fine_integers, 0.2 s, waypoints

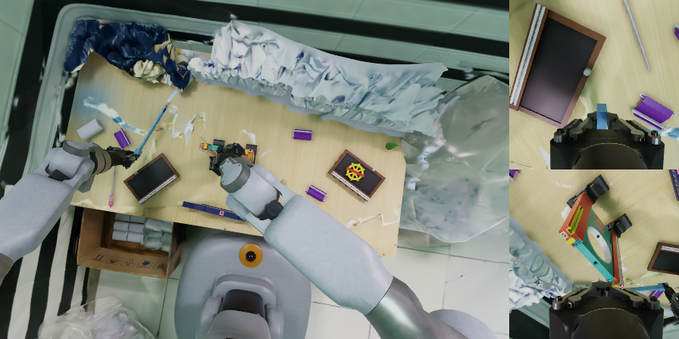R 564 135 267, 37 39 -84, -80 60 -7, 0. L 519 467 54, 22 -8 -97, 36 93 1, 16. Camera 473 15 987, 6 2 -100, 15 -99 -1
56372,13479,26686,-11903,23074,2496,0,51902,46721,5413,5267,28563,-495,1584

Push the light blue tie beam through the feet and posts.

56380,13496,26112,-11885,23080,2495,0,51896,46697,5413,5259,28560,-491,0
